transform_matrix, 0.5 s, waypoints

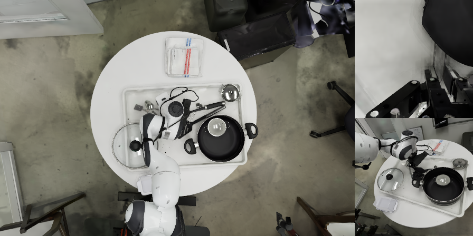R 744 -31 17, 4 21 -98, -98 18 0, 16. Camera 650 -115 1526, 4 0 -100, 8 -100 0
matrix: -0.178 -0.983 0.036 0.744 -0.961 0.181 0.207 -0.031 -0.210 0.002 -0.978 0.017; gripper: 0.016

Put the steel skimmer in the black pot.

matrix: -0.178 -0.983 0.035 0.747 -0.962 0.182 0.206 0.008 -0.209 0.003 -0.978 0.057; gripper: 0.000
